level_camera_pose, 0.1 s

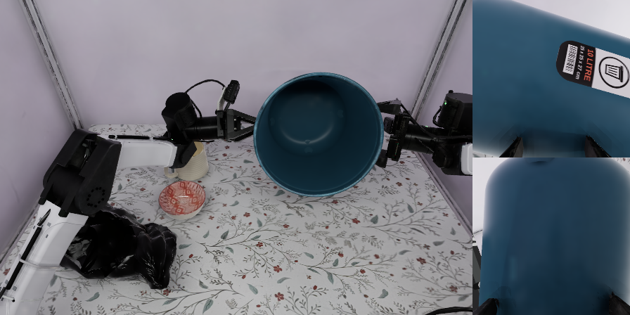R 280 417 595, -90 8 44, -8 94 -33, 94. L 47 427 629, 99 -13 -10, -16 -67 -72, 52. Camera 651, -1 64 77, 100 1 0
R570604399410508544492594467094 L512607407599487490484433428052

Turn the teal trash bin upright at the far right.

R567600402410514540491586450094 L520602406598482497483418445052
